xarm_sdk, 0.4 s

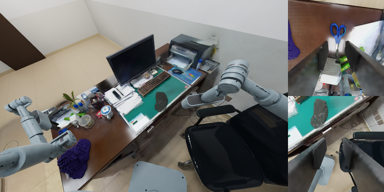R 597 -134 242, 32 11 -94, 33 -94 0, 36. L 352 841 78, 0 -1 -100, 52 85 -1, 38. Base. Head 14 54. Camera 261 12 777, 56 22 -80, 21 -97 -12
right.set_servo_cartesian([597.1, -133.7, 242.2, 179.7, -19.6, 19.6])
right.set_gripper_position(352)
left.set_servo_cartesian([351.6, 840.9, 78.1, -179.6, 0.0, 148.7])
left.set_gripper_position(368)
base.move(0.0, 0.0, 0.0)
head.move(14.2, 54.3)

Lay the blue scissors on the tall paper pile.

right.set_servo_cartesian([597.2, -133.6, 242.2, 179.7, -19.6, 19.6])
right.set_gripper_position(347)
left.set_servo_cartesian([360.8, 844.7, 51.3, -180.8, 0.2, 148.6])
left.set_gripper_position(365)
